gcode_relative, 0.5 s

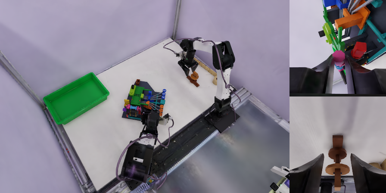R 342 -369 57, 1 -1 -100, -2 -100 1, 54. L 270 100 112, 77 -50 -39, -28 28 -92, 22. Camera -167 411 1055, 45 -33 -83, -60 -80 0

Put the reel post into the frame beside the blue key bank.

T1 G91 G1 X0.0 Y0.0 Z0.0 A0.0 B0.0 C0.0 S54.9
T2 G91 G1 X2.7 Y2.8 Z22.0 A-11.2 B11.2 C-1.6 S0.0
